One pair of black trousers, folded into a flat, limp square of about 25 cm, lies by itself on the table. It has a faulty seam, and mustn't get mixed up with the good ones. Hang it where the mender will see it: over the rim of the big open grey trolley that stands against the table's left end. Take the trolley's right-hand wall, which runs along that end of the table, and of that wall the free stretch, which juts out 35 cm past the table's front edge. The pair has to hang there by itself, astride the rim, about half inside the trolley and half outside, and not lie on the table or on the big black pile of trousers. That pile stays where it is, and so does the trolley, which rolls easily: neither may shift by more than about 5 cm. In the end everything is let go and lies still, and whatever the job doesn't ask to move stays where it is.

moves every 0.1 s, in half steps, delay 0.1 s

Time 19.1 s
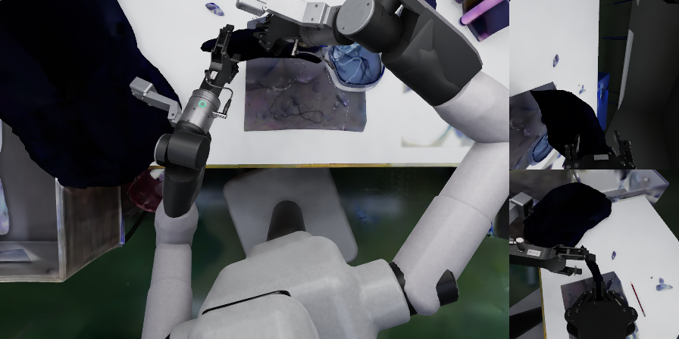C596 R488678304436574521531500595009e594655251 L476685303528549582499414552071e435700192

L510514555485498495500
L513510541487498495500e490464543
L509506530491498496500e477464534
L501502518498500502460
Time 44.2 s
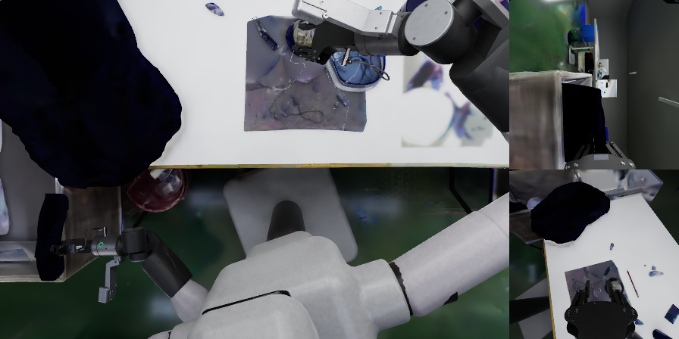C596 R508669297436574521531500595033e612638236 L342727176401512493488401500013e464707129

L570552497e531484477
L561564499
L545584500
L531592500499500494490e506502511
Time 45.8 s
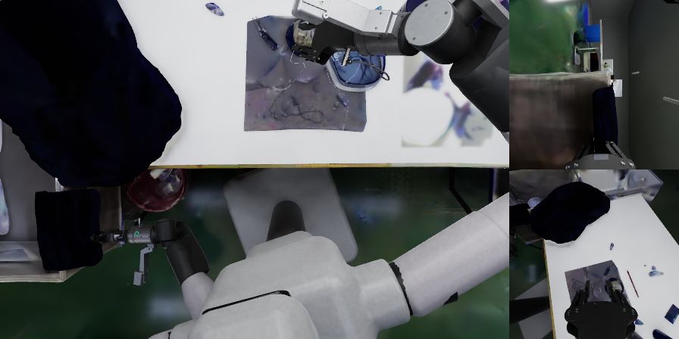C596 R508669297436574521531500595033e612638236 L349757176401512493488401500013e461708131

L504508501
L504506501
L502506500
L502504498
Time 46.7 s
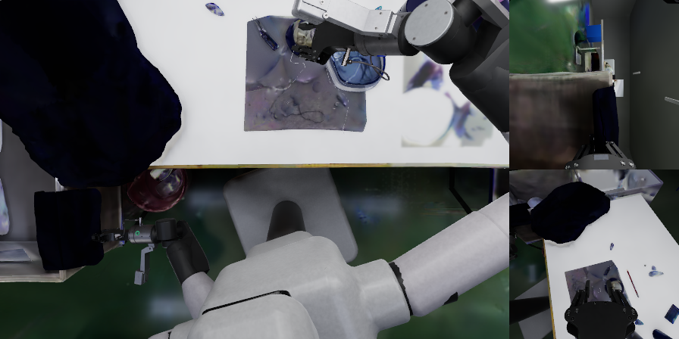C596 R508669297436574521531500595033e612638236 L349758176401513493487401500013e461708132

L500502500500500500540
L500500500500500500537
L500498500500500500517
L500498500500500500505
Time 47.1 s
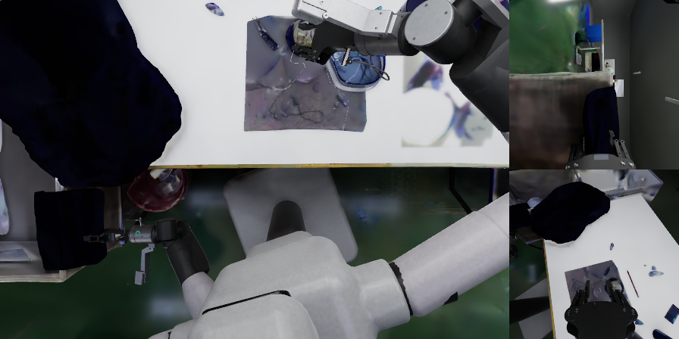C596 R508669297436574521531500595033e612638236 L349759176401514493486401500055e461708131

hold
hold
hold
L512508500
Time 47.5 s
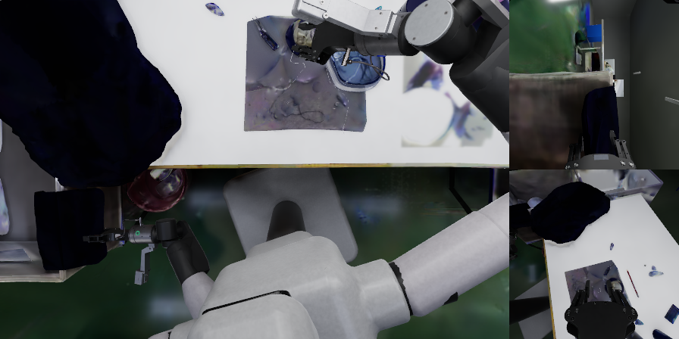C596 R508669297436574521531500595033e612638236 L349759176401514493486401500055e462708132

L526518501
L554522504
L572520506
L572516506e528490491
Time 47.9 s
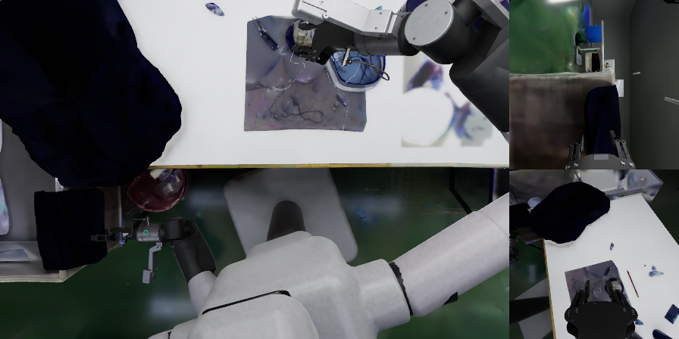C596 R508669297436574521531500595033e612638236 L358762176401514492486401500055e466708132

L562510506e519490487
L532502504
L512502502
hold
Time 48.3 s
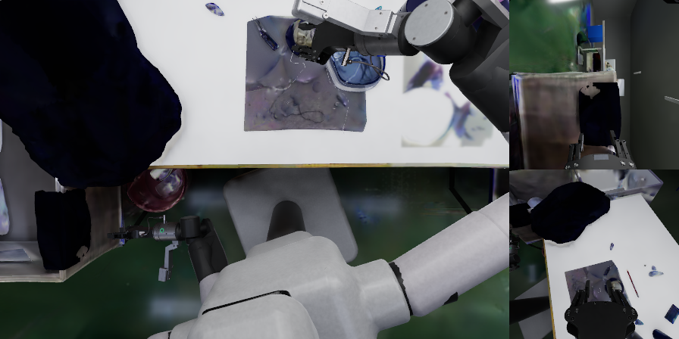C596 R508669297436574521531500595033e612638236 L366763177401514493486401500055e470706131

hold
hold
hold
hold
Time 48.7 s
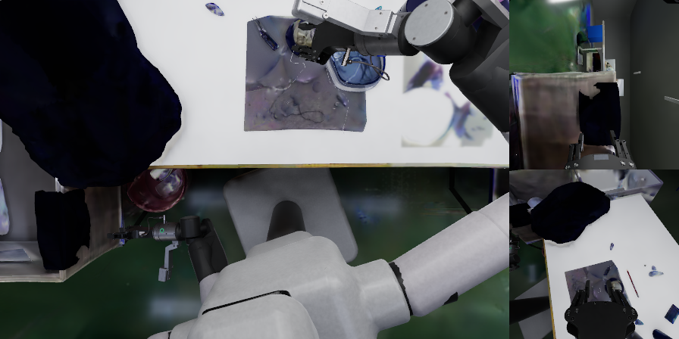C596 R508669297436574521531500595033e612638236 L366763177401514493486401500055e470706131

hold
hold
hold
hold
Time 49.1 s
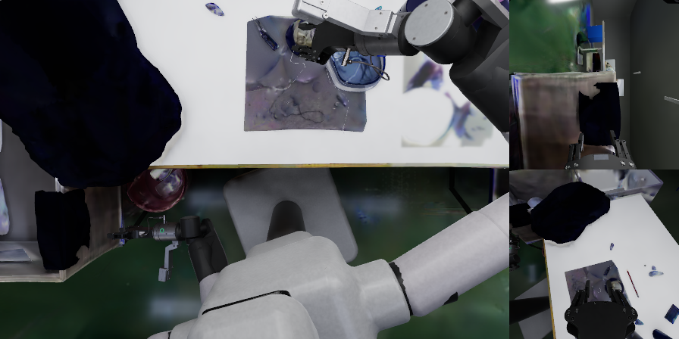C596 R508669297436574521531500595033e612638236 L366763177401514493486401500055e470706131

hold
hold
hold
hold
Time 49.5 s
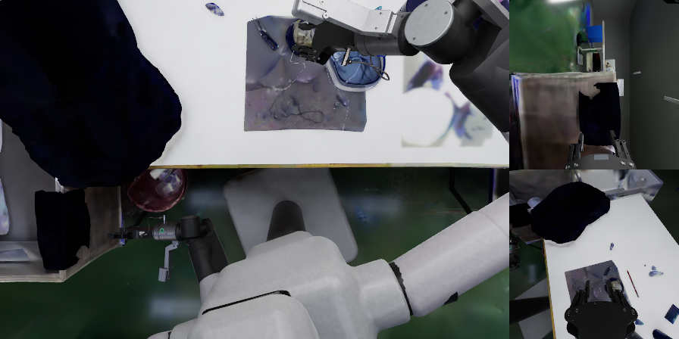C596 R508669297436574521531500595033e612638236 L366763177401514493486401500055e470706131

done
